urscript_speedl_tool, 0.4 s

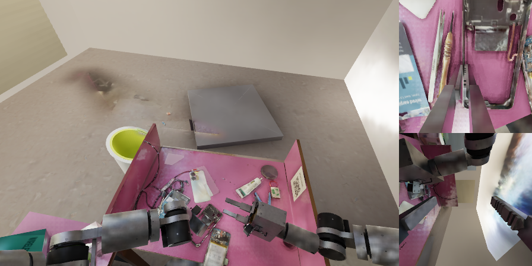R 83 589 236, -91 0 41, 1 -100 0, 78. L -32 829 273, 16 97 18, 75 0 -66, 3. Base. Camera 847, -1 73 68, 100 1 0

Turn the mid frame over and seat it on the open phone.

speedl(in_tool([0.000, 0.000, 0.000, 0.00, 0.00, 0.00]), a=5) # right
rq_move(1) # right
speedl(in_tool([0.025, 0.017, -0.092, -0.46, 0.08, -0.18]), a=5) # left
rq_move(255) # left
set_base([0.000, 0.000, 0.000])
